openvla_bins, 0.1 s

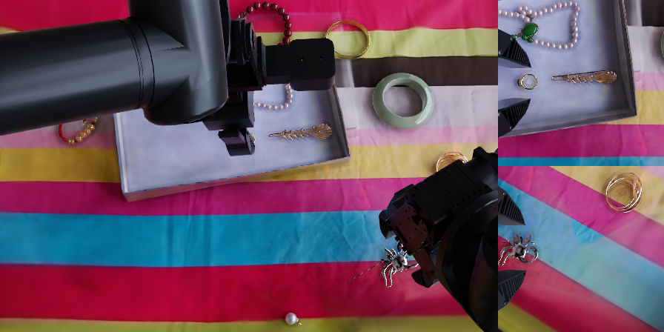R 196 105 826, 1 34 94, 51 81 -30, 50. L -7 -45 878, 15 32 93, 1 94 -33, 35. Camera 851, -1 -34 -94

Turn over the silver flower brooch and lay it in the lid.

128 128 128 128 128 128 137 128 127 125 128 128 128 95
